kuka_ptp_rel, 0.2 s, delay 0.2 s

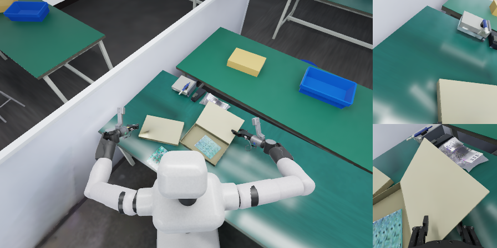R joints 33 75 -68 -75 90 -1 34, 499 -362 89, 70 56 -44, 42 -82 -38, 46. L joints -30 48 34 -70 -60 36 -17, 592 319 66, 66 -38 -65, -27 -92 28, 0. Camera -154 14 1256, 53 -3 -85, -5 -100 0

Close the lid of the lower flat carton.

R: PTP_REL {A1 -1.43, A2 1.98, A3 -0.46, A4 -3.20, A5 -1.78, A6 -5.34, A7 -1.38}
R: GRIP(44.6)
